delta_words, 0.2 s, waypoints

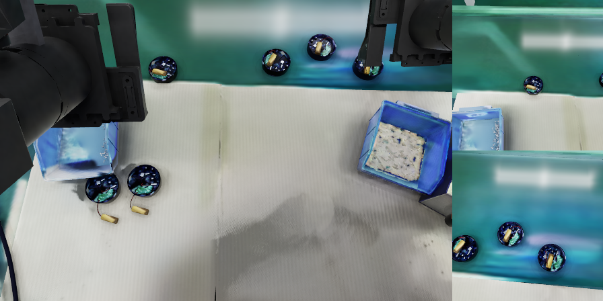R 242 387 295, -3 74 67, 100 -1 5, 74. L -138 310 185, -1 67 75, 100 0 2, 74. Camera 537, 0 94 35, 100 0 0

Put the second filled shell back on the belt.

done
